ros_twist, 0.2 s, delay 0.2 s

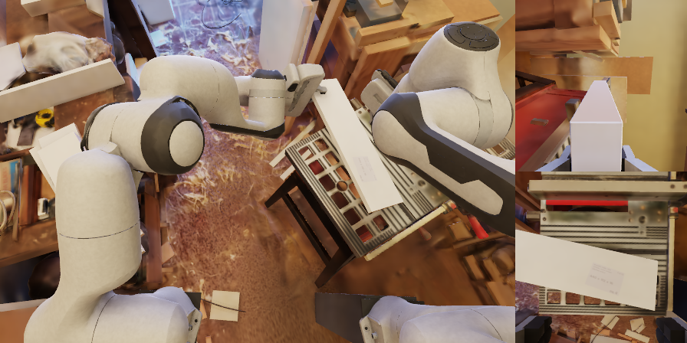R 400 -215 265, -1 -1 -100, -84 -55 1, 77. L 646 -111 82, 20 -94 -27, 10 -25 96, 15. Camera 72 62 852, 37 2 -93, 4 -100 0

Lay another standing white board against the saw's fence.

right_twist: {linear: {x: 0.000, y: 0.000, z: 0.000}, angular: {x: 0.00, y: 0.00, z: 0.00}}
right_gripper: {position: 0.078}
left_twist: {linear: {x: 0.007, y: -0.104, z: -0.058}, angular: {x: -0.02, y: 0.00, z: 0.23}}
left_gripper: {position: 0.000}
